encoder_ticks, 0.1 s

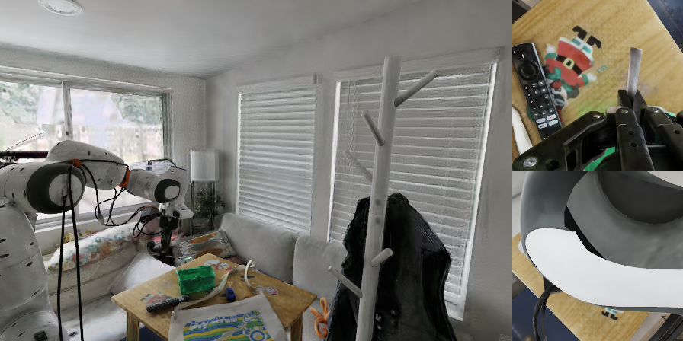R joints 5 -8 19 -120 11 106 49, 427 234 142, -16 9 -98, 48 88 0, 7. Camera -54 -733 618, 71 70 -13, 70 -71 3
2101,1957,2265,685,2175,3251,2605,7

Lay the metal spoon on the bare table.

2120,1841,2300,551,2156,3329,2688,0
